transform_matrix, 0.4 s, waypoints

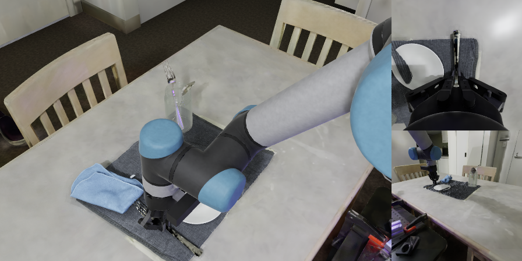R 521 174 30, 6 0 -100, 0 100 0, 7. Camera 161 497 803, 45 -54 -71, -77 -63 0
matrix: -0.998 -0.003 0.056 0.521 -0.003 1.000 0.000 0.174 -0.056 0.000 -0.998 0.030; gripper: 0.007

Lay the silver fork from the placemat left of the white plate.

matrix: -0.998 -0.003 0.056 0.520 -0.003 1.000 0.000 0.173 -0.056 0.000 -0.998 0.027; gripper: 0.003
